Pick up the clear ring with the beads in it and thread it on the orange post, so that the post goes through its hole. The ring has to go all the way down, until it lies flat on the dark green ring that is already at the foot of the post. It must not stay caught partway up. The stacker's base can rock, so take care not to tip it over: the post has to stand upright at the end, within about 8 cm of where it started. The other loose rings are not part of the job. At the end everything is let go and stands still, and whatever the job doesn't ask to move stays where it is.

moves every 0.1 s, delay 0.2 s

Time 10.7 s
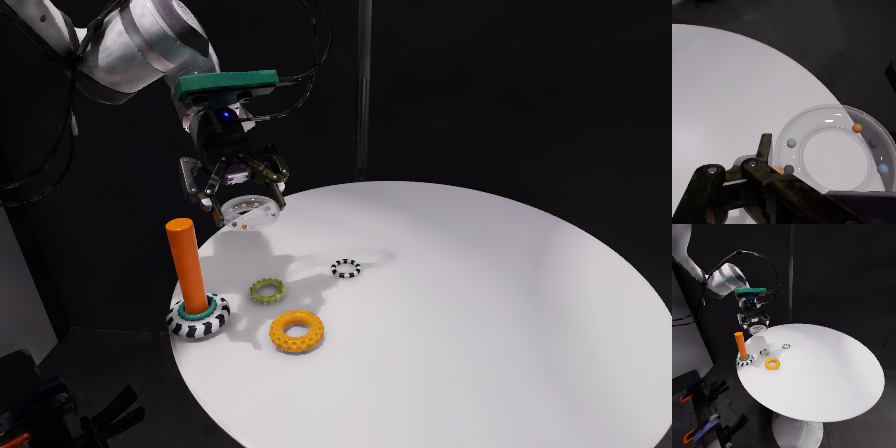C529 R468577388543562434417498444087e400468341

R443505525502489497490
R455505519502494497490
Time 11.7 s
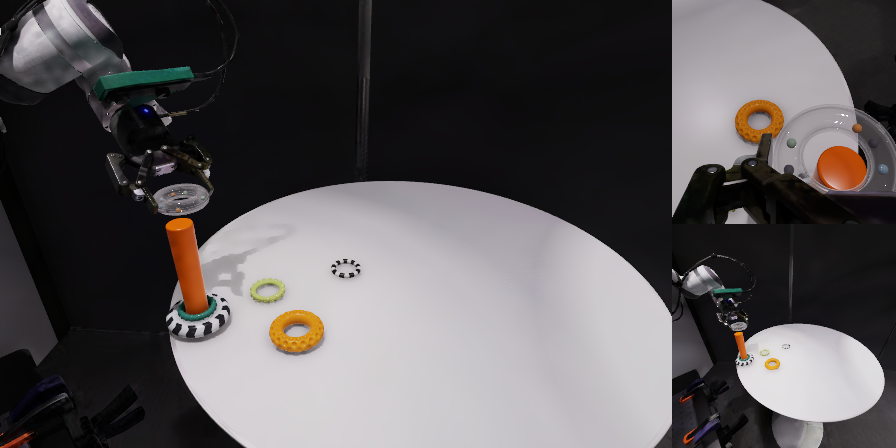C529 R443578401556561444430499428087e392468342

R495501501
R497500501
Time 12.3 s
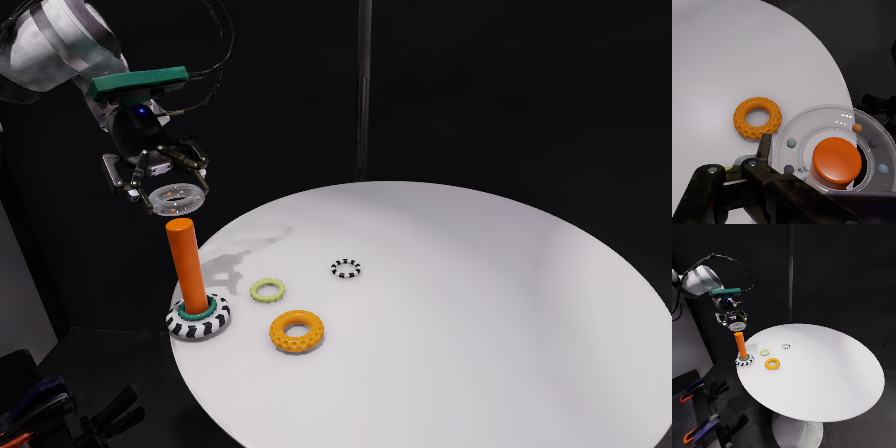C529 R441579402555562444428501430087e391468343

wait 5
R501502494
R502504488
R502509486
R502514485
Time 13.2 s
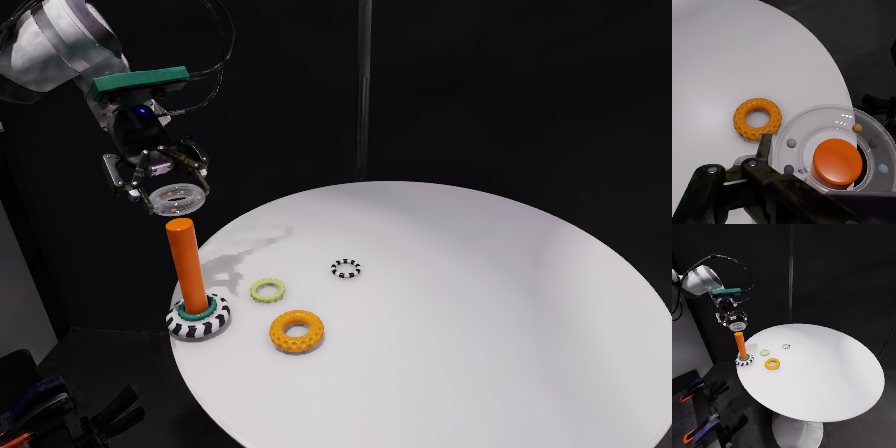C529 R442579402555562444428501431087e392468343

R501516489
R501518493
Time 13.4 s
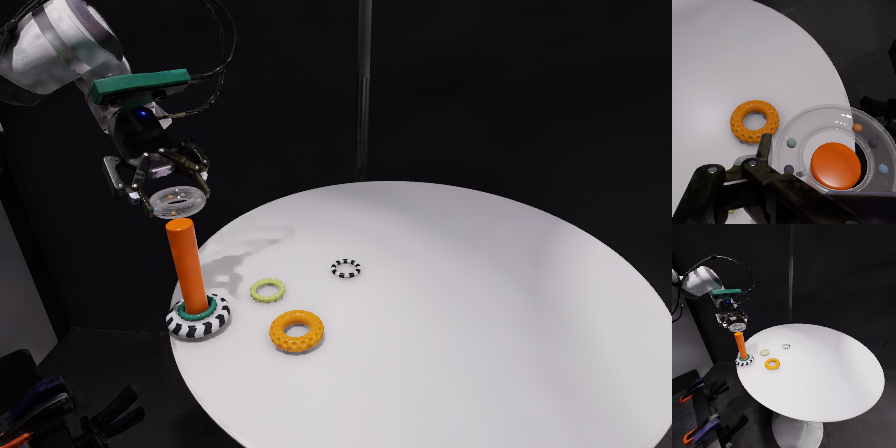C529 R442580400555561443428500431087e392468343

R501519497
R502519499502498501490
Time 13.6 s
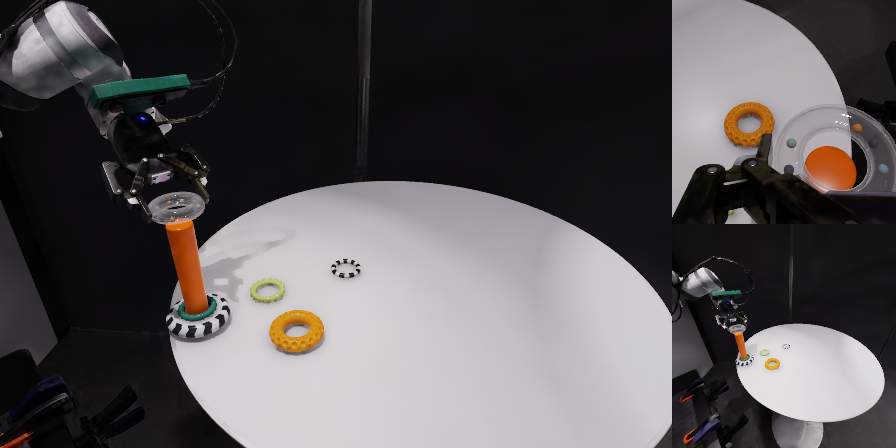C529 R442581398554560442427499431087e392468343

R503519500502498500490
R503520500502498500490
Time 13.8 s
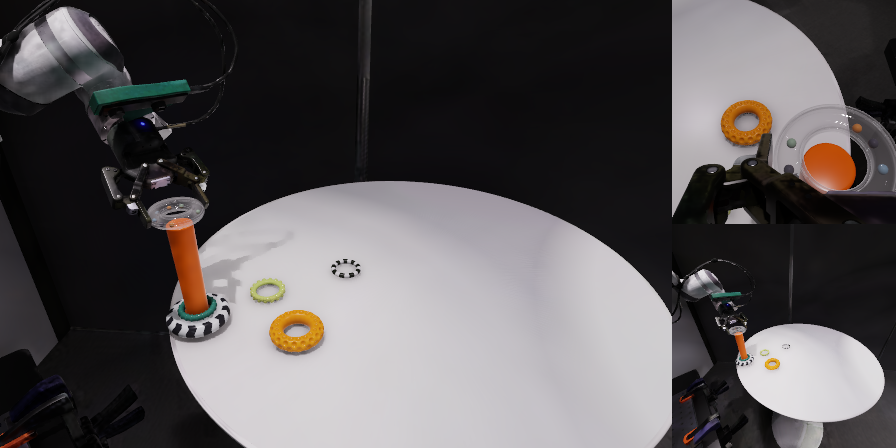C529 R442583398554561441427499432087e392468344

R503524501503498500490
R504528501503497500490
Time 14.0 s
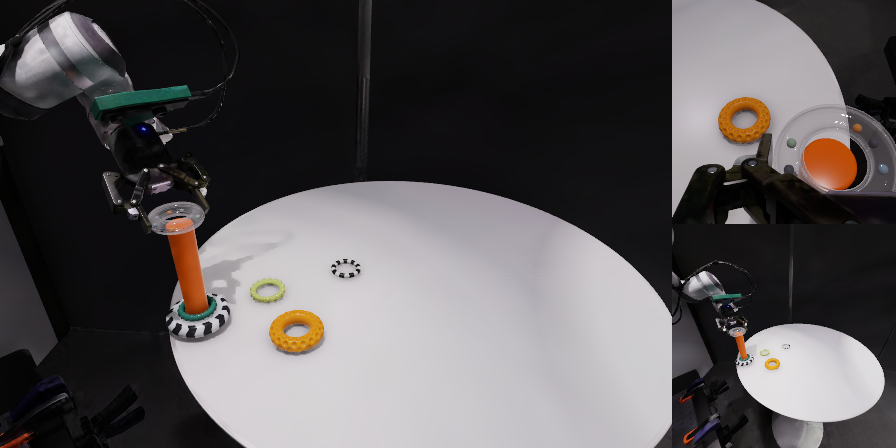C529 R441585397553561441427498432087e393469345

R504537501503497499490
R505544501502497499490
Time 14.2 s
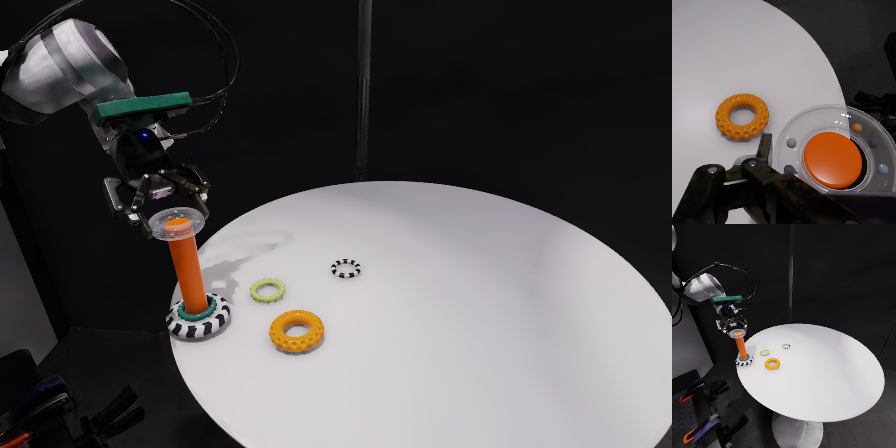C529 R441588397553561441427498432087e393470346

R505550501502497499490
R505554502502496499490
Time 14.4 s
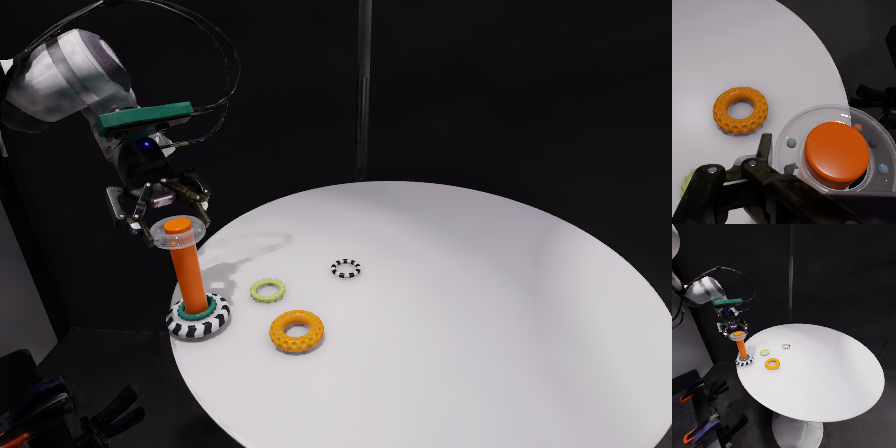C529 R441592397553561441426498432087e394471348

R506542503502496499490
R505539504502497499490
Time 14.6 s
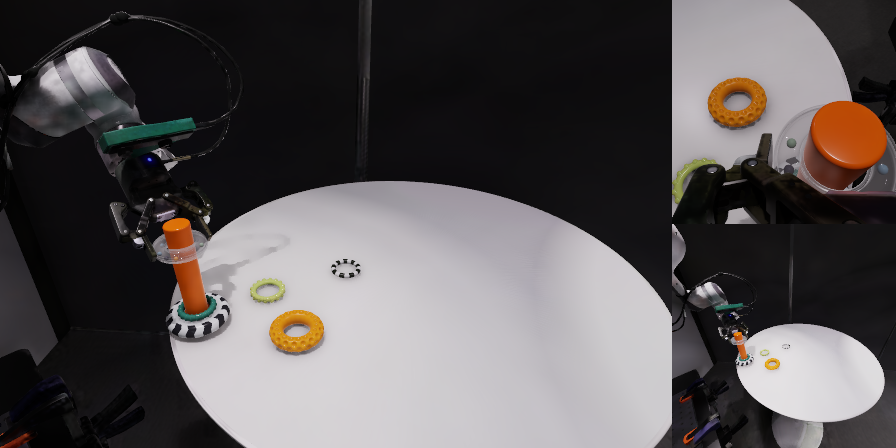C529 R441599397553561441426498432087e396474351

R505535505503497499490
R505533507503497499490
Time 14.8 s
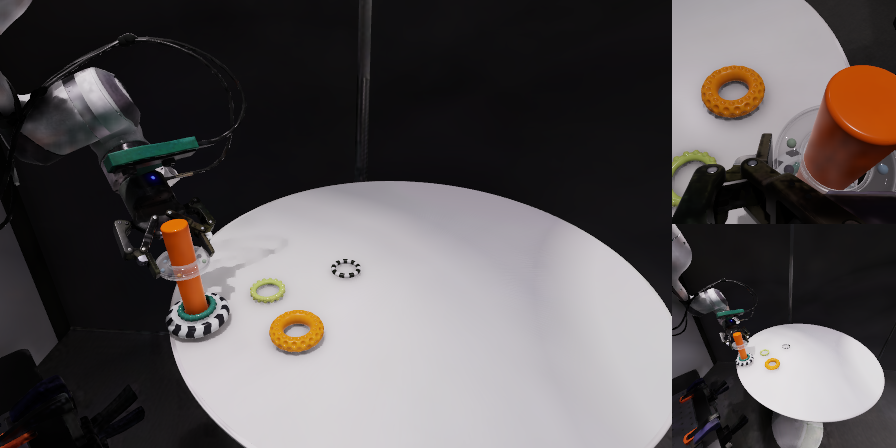C529 R441605396553561441426498432087e397476355

R505525507503496499490
R504523507502496499490
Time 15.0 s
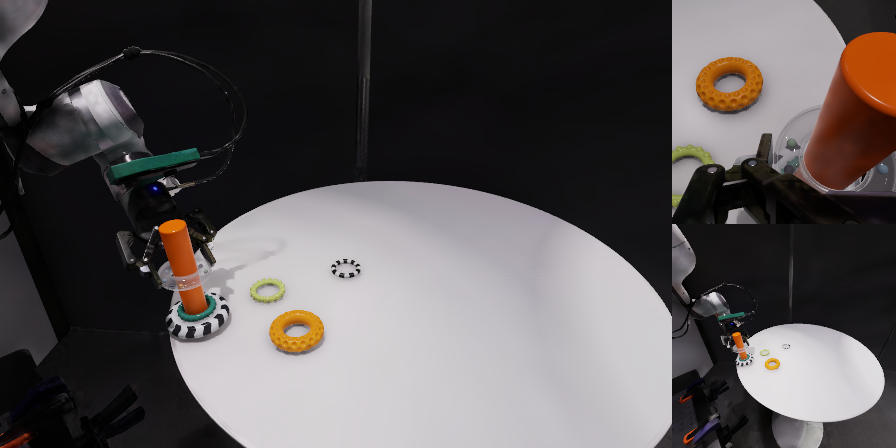C529 R441609396553561441426498432087e398478356

R504521507503497499490
R504520507503497499490
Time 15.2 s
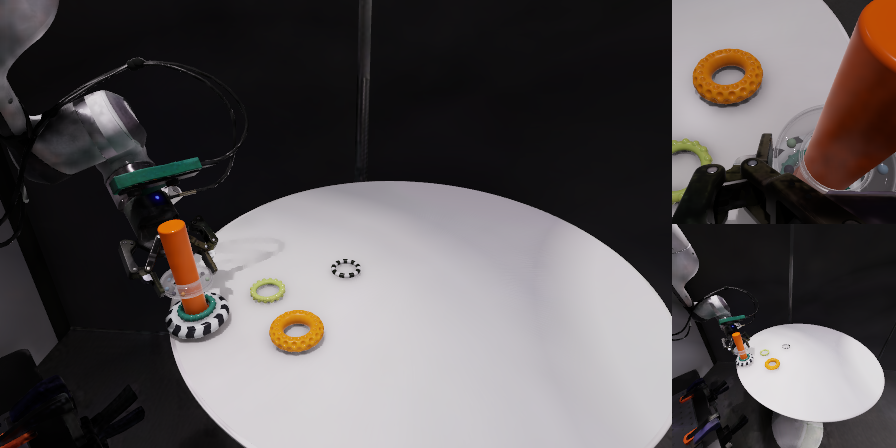C529 R441613396553561441426498432087e399480359

R504519507503497500490
R504517506503496500490
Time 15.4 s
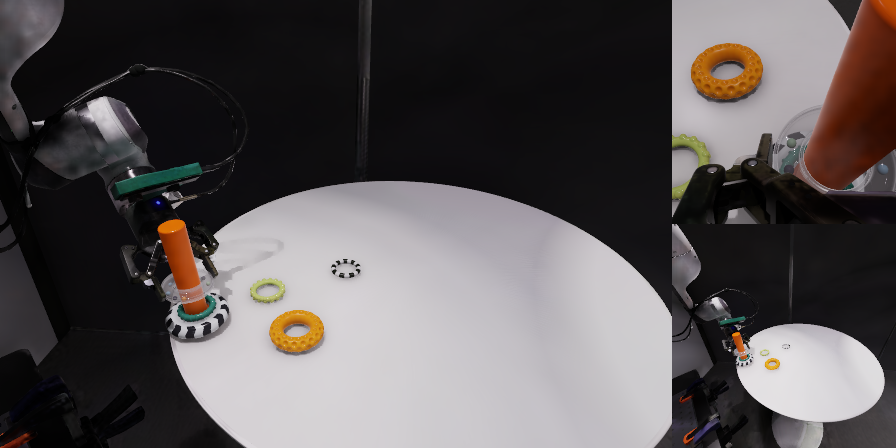C529 R441616396553561441426498432087e400482360

R504516506503496500490
R504515506503496500490
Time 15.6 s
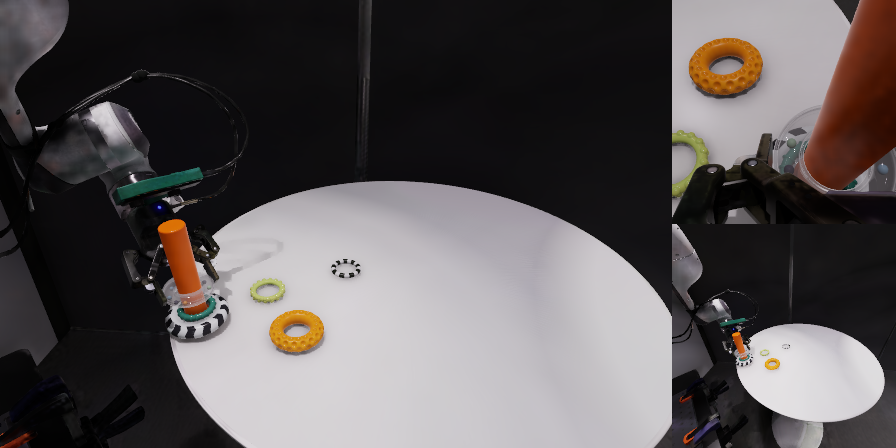C529 R441618396553561441426498432087e400483361

R503515506503497500490
R503513506502497500490
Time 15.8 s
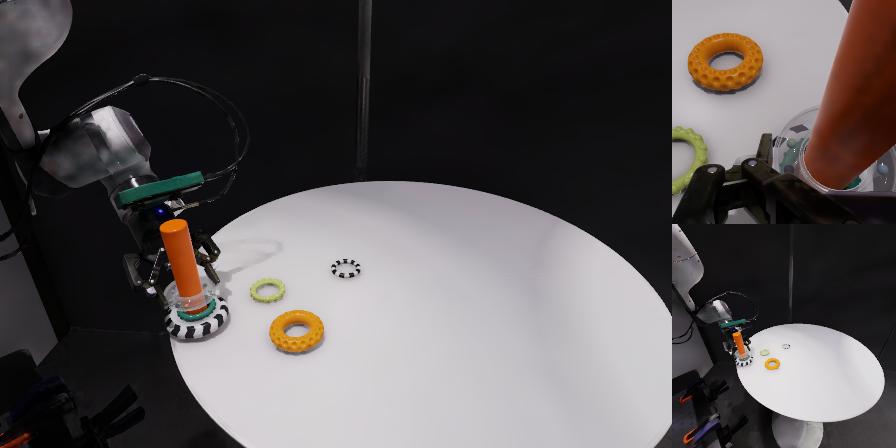C529 R441619396553561441427498432087e401484362

R503510506502497499490
R503508506503497499490
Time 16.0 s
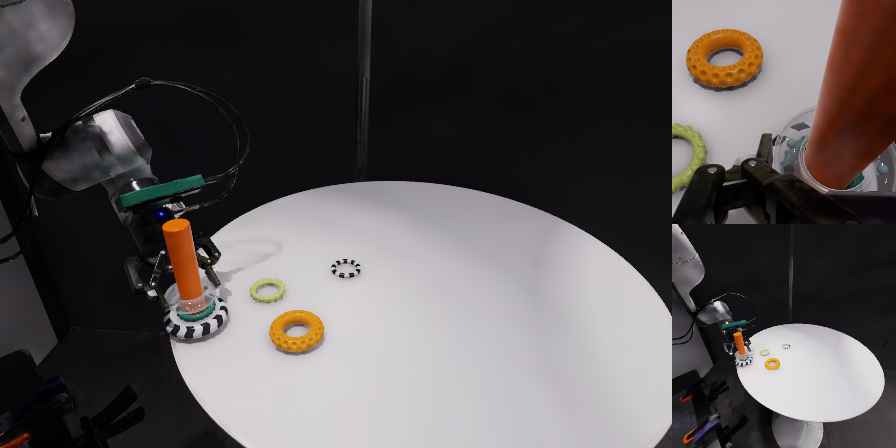C529 R441621396553561441426498432087e401485363

R504505506503497499490
R504504505503496500490
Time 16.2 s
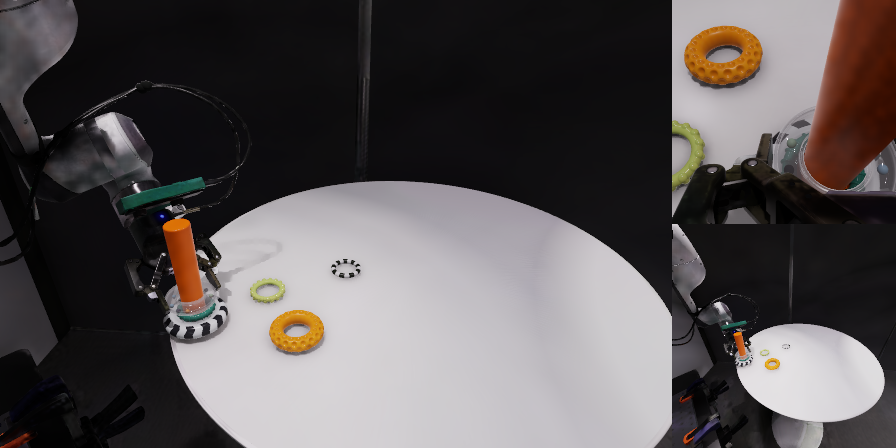C529 R441622396553561441426498432087e401485363

R504504505503496500490
R503503504502497500490
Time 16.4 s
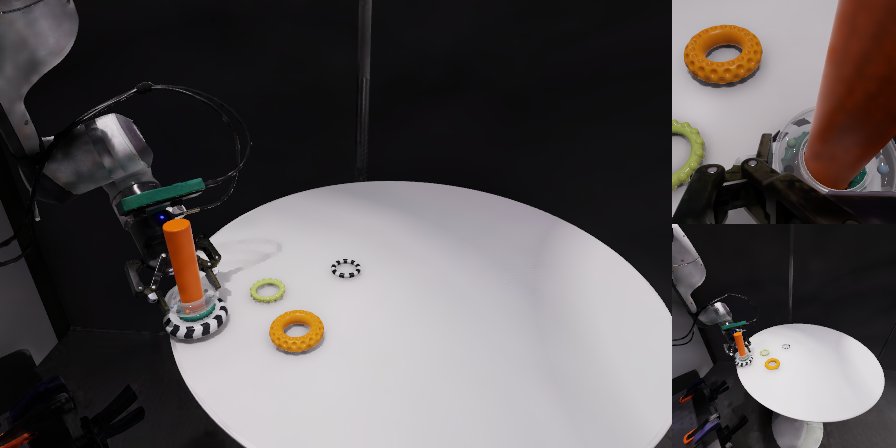C529 R441622397553561441426499432087e401486364

R501503501
R500502499
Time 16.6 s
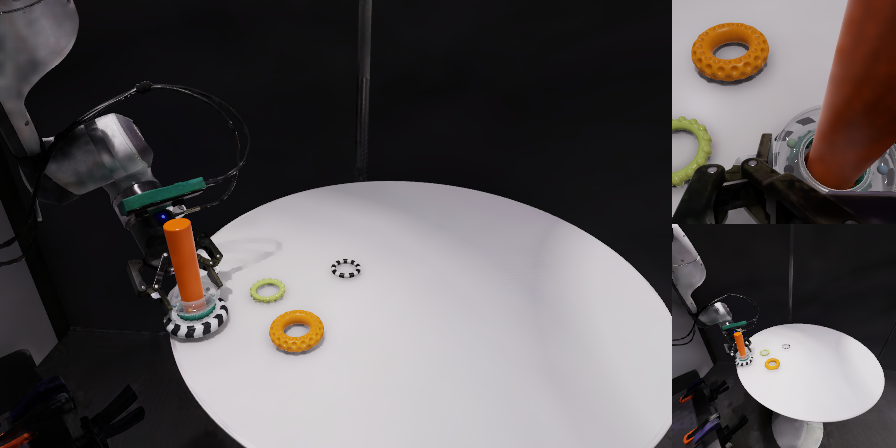C529 R442622398554561443428500431087e401486364

R499501498
R500500497
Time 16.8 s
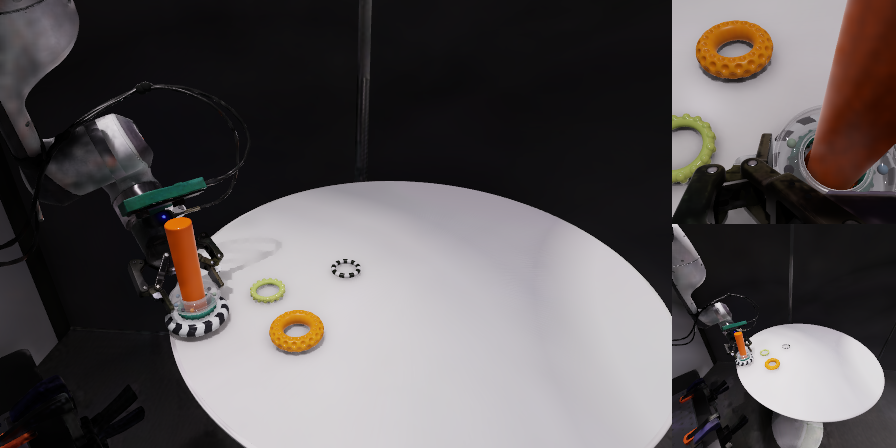C529 R442623398555561443428500430087e401486364

R500499498
R500499498
